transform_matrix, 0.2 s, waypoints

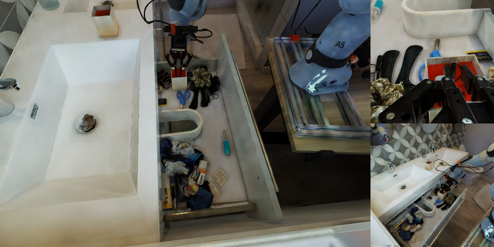R 531 -56 -173, -3 88 -48, 100 3 -1, 16. Camera 473 512 435, 2 -45 -89, -100 -5 0
matrix: -0.009 1.000 -0.027 0.531 0.482 0.028 0.876 -0.056 0.876 -0.005 -0.482 -0.173; gripper: 0.016

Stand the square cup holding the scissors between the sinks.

matrix: -0.008 1.000 -0.023 0.530 0.484 0.024 0.875 -0.056 0.875 -0.004 -0.484 -0.170; gripper: 0.030
